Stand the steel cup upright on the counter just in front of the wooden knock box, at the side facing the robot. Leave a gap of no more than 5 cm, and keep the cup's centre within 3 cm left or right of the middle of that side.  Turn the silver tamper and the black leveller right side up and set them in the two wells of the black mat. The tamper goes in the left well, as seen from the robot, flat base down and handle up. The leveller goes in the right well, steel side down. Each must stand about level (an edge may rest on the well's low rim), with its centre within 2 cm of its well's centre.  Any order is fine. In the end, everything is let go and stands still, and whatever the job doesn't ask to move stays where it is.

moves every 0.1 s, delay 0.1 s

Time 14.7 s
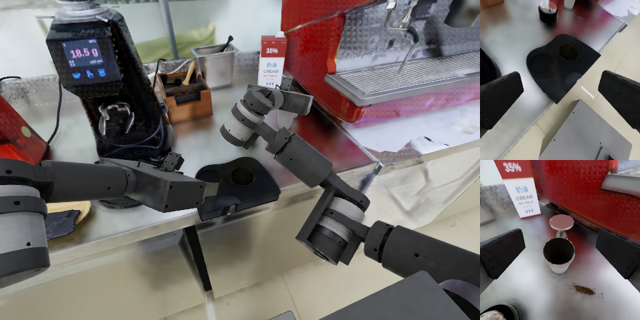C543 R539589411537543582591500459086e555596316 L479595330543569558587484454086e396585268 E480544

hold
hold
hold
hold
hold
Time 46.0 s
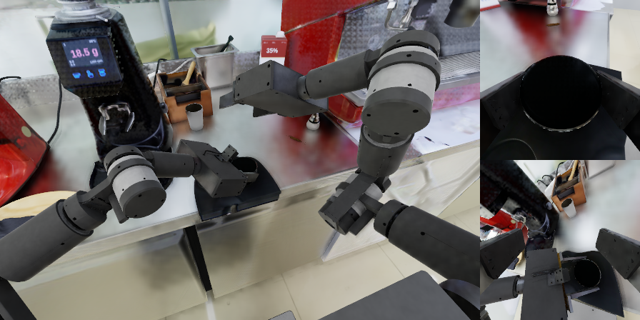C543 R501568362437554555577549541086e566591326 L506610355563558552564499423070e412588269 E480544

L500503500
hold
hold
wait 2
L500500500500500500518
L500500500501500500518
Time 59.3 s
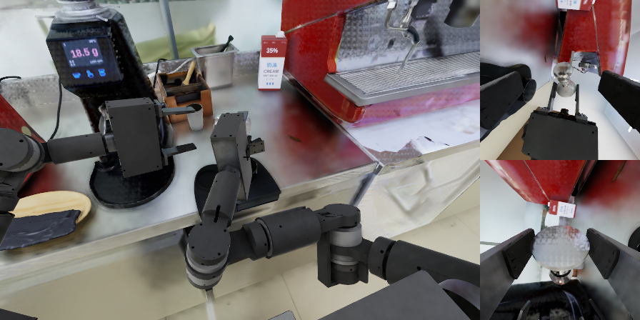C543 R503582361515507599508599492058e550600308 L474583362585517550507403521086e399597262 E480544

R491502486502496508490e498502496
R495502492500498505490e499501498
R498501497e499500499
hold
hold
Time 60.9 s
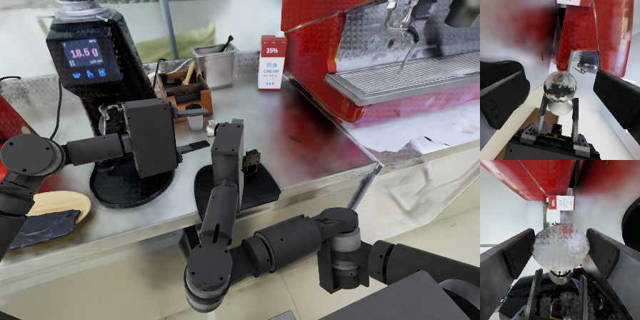C543 R501582357511507599501600493058e549600307 L484583362585515550505402521074e399596263 E480544

L505499501500500500494
L507501501500499500494
L506500500
L504500500500500500495e492493502
L504500500500500500495e490491503
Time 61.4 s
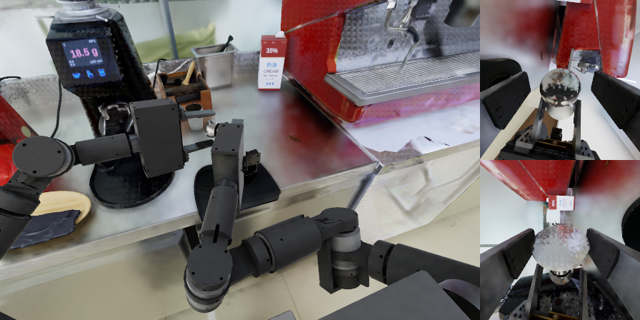C543 R501582357511507599501600493058e549600307 L487583363585515550504402522067e397594264 E480544

L502500501500500500462
L500501500500500500463
L500501499500500500485
L500499500500500500488
L500499500500500500488
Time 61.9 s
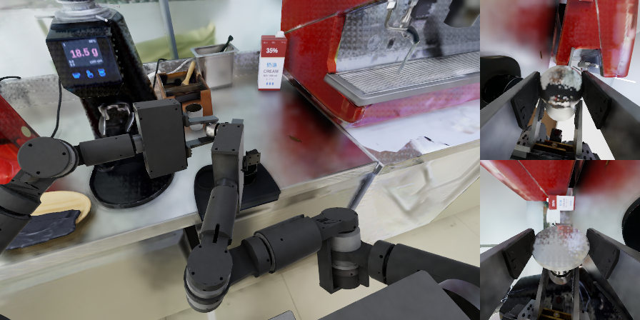C543 R501582357511507599500600493058e549600307 L487583363585515551504403522042e396592264 E480544

L500500500500500500488
R500500500500500500529
R500500500500500500529
R500500500500500499513
hold
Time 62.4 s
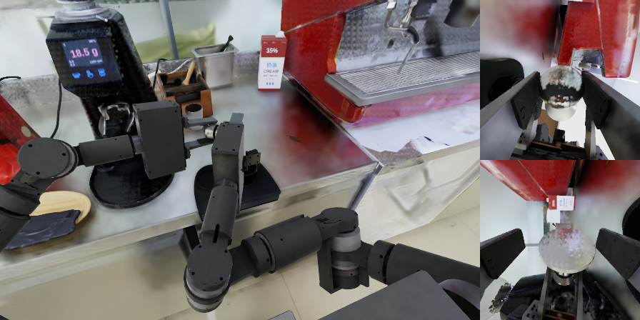C543 R501582357511506599500600494086e549600307 L486585363585516551506403522042e395592264 E480544

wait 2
R502500498 L498499500
R503500496 L495499500
R502500495 L494500500
R502499496 L495500500
R502500496 L496500500e490494500
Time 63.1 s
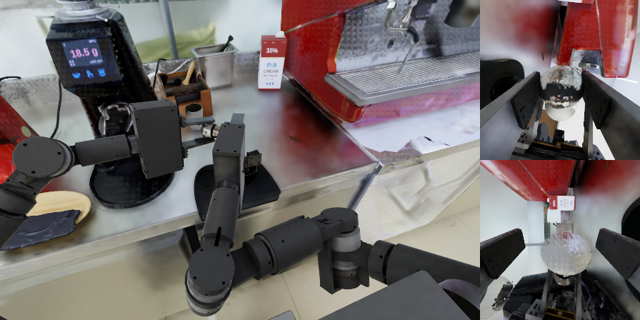C543 R502581355510506599500600494086e549600307 L485584363585516551505403522042e394592264 E480544

R502500496 L496500500e489493501
R502500497 L496500500
R501500497 L497500500
R501500497 L497500500
R502500497 L497500500
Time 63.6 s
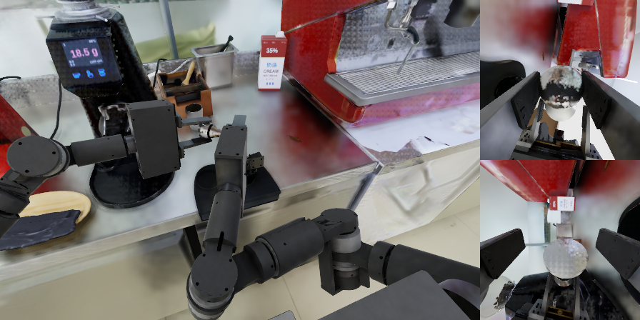C543 R502581354510506599500600494086e549601307 L483584363585516551505403522042e391590264 E480544

L498500500
R501500499 L498500500e493495500
R501500498 L497500500e492495500
R501500497 L496500500
R501500497 L497500500
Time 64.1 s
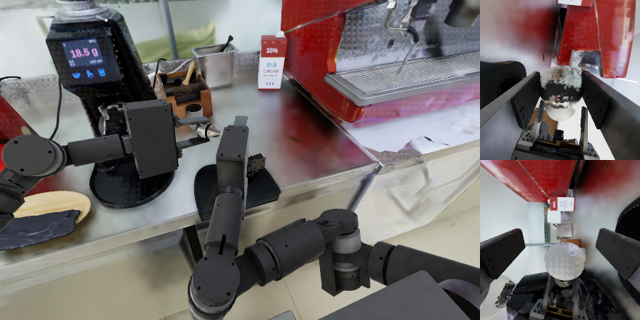C543 R503581353510506599500600494086e549601306 L481584363585516551505403522042e389589264 E480544

R501500498 L497500500
R502499498 L497500500
R502500497 L497500500
R501500498 L498500500
hold
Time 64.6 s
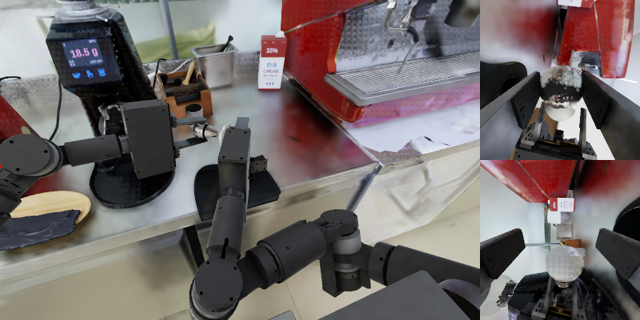C543 R504581351510506599500600494086e549601306 L480584363585516551505403522042e388589264 E480544

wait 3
L500499498502501502490e499499500
L502497493509503508490e497495501
L503495488518507517490e494490502
L503495483525510525490e492484504
L501495480530511530490e489481504
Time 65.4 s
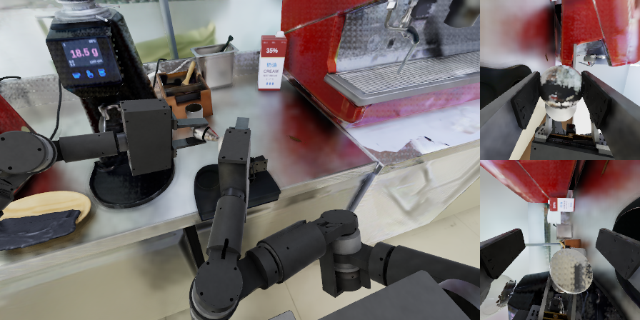C543 R504581351510506599500600494086e549601306 L481582358585524547529405497042e386585264 E480544

L498497479533513533490e488478503
L495498480535515535490e488476503
L491498482534515536490e489475502
L488499485532514534490e489476501
L486499489529514531490e490478500
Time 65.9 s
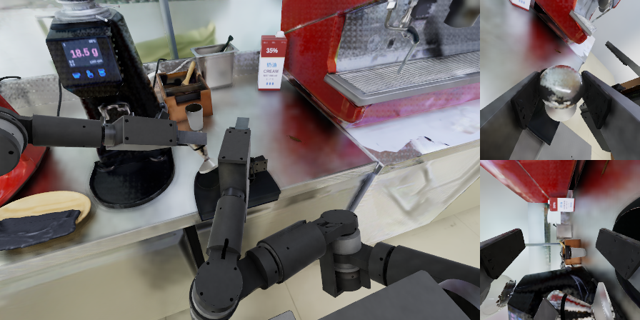C543 R504581351510506599500600494086e549601306 L478581347574548547566460436042e380574266 E480544

L486499492524512527490e492482500
L488498494518508520490e494486499
L493498497510505512490e496492499
L497500499504502505490e499497500
hold
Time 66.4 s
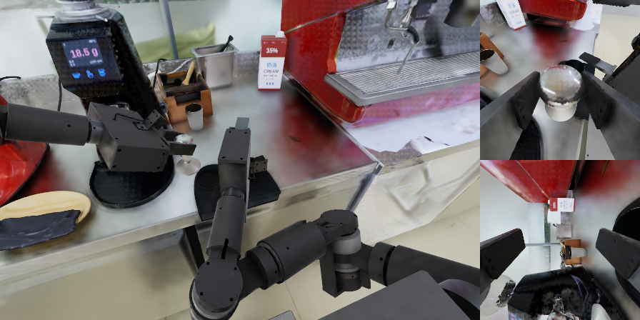C543 R504581351510506599500600494086e549601306 L474581345565556551562500422042e377567266 E480544

hold
hold
hold
L503502504
L507504507
L509506507e518517505
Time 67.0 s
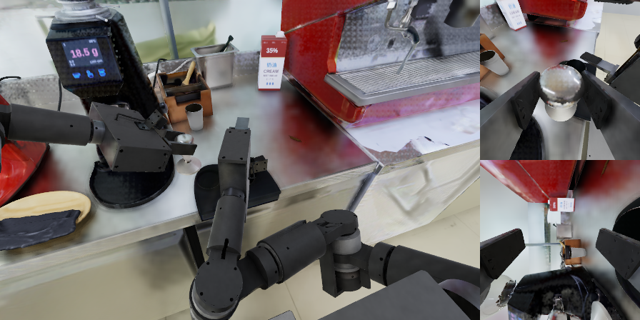C543 R504581351510506599500600494086e549601306 L475582347565556551562500422042e380569266 E480544

L509507506e521522505
L509508506
L508508506
L508508506e517516502
L507509505e519519502
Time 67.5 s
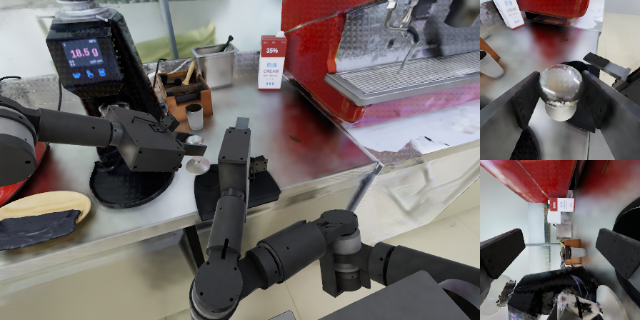C543 R504581351510506599500600494086e549601306 L479586350565556551562500422042e387575268 E480544

L507510504
L506510504
L505511504
L505511503
L503507502e508508500
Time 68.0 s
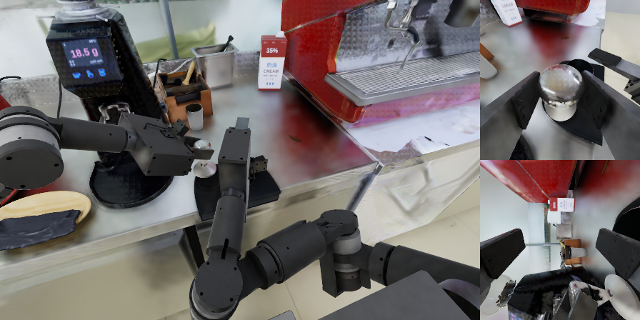C543 R504581351510506599500600494086e549601306 L482591352565557551562499422042e392580268 E480544

L502506501e508509499
L502508501
L502508501
L502507501
L502507501
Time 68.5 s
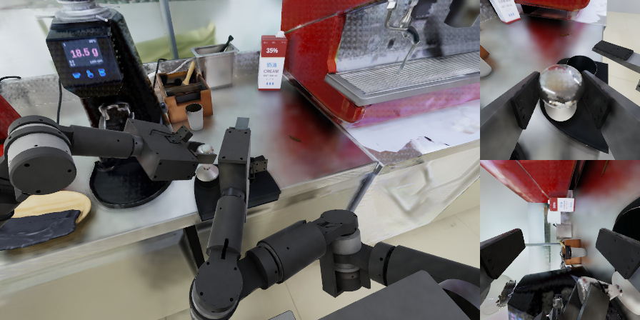C543 R504581351510506599500600494086e549601306 L483595352565556551562499422042e394584268 E480544

L501507501
L500505500
L500505500
L500505500
L501504500
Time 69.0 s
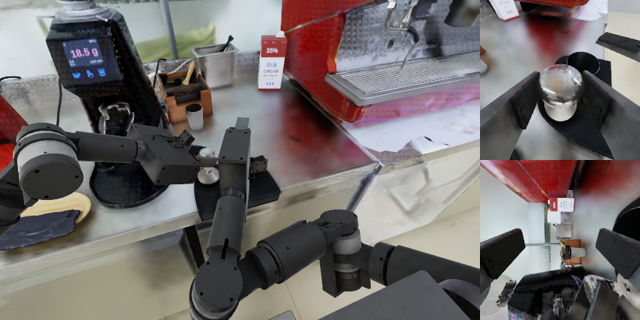C543 R504581351510506599500600494086e549601306 L483598352565557551562499422042e394586267 E480544

L501504500
L500504500
L500503500
L500502500
L500502500
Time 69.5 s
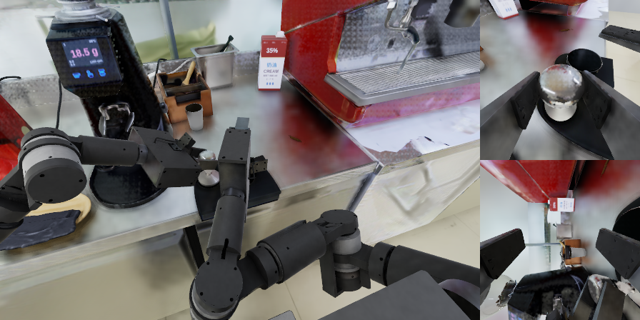C543 R504581351510506599500600494086e549601306 L483600352565557551562499422042e394587267 E480544

L500503500
L500503500
L500503500
L500504500
L500504500
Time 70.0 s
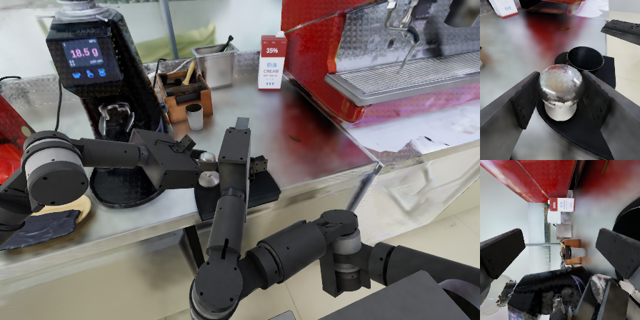C543 R504581351510506599500600494086e549601306 L483601352565556551562499422042e394587266 E480544

L500503500
L500504500
L500503500
hold
hold
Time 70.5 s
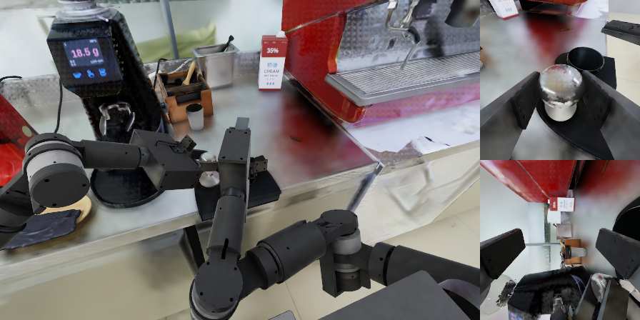C543 R504581351510506599500600494086e549601306 L483601353565556551562499422042e394588266 E480544

hold
hold
L500500500499500500522
L500500500499500500522
L500500500500500500509
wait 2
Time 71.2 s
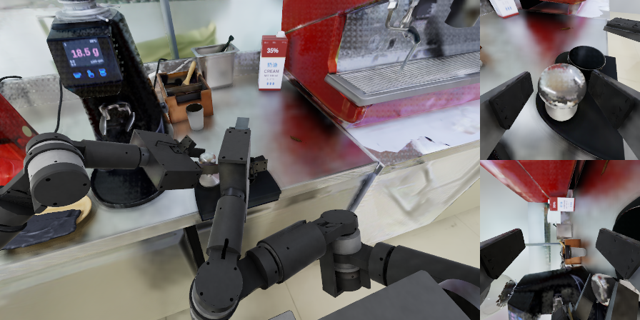C543 R504581351510506599500600494086e549601306 L483601353565556551562500422065e393587266 E480544

hold
L498495498500500500506
L496490496500500500506
L495488496500500500508
L494489496500500500506
L494488496500500500508
L494488496500500500506
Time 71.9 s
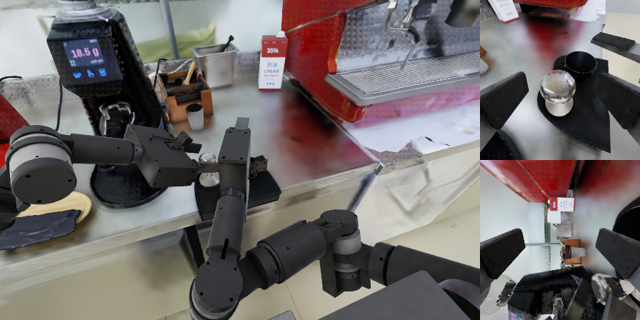C543 R504581351510506599500600494086e549601306 L482595350566556551561500421079e392586267 E480544

L495488496500500500508
L495488497500500500506
L497493498
L499498499
hold
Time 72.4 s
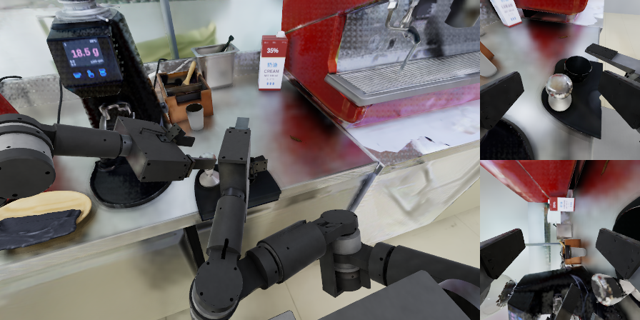C543 R504581351510506599500600494086e549601306 L480591349566556551561500421086e390583267 E480544

hold
hold
hold
hold
hold
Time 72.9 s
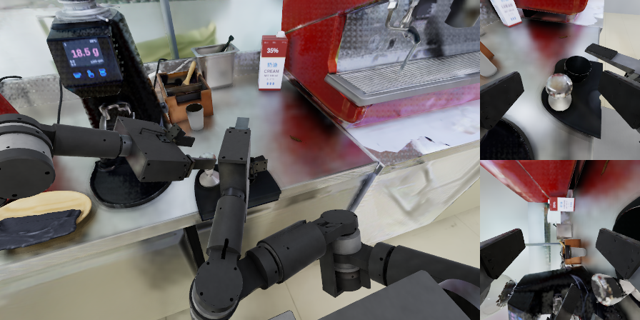C543 R504581351510506599500600494086e549601306 L480591349566556551561500421086e390584267 E480544

hold
hold
hold
hold
hold
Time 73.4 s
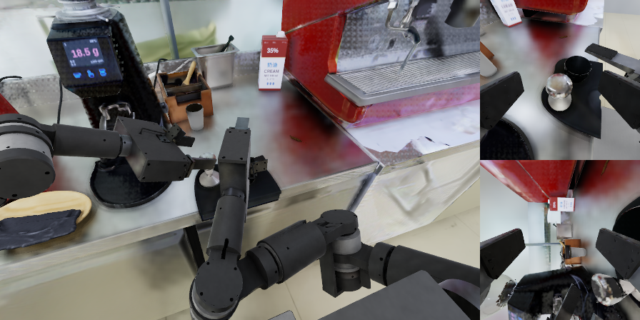C543 R504581351510506599500600494086e549601306 L480591349566556551561500421086e390584267 E480544

hold
hold
hold
hold
hold
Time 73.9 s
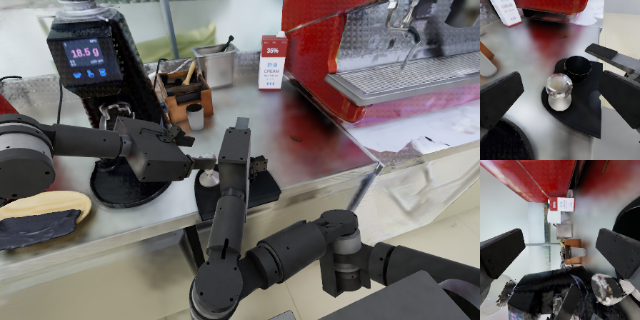C543 R504581351510506599500600494086e549601306 L480591349566556551561500421086e390584267 E480544

done
